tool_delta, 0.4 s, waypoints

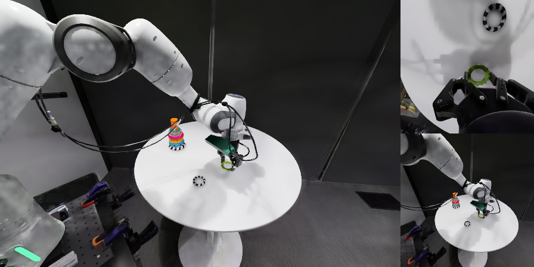R 134 499 563, 0 100 0, -61 0 79, 66. Camera 544, 0 49 87, 100 0 0

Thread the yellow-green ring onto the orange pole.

R530593419500501500460
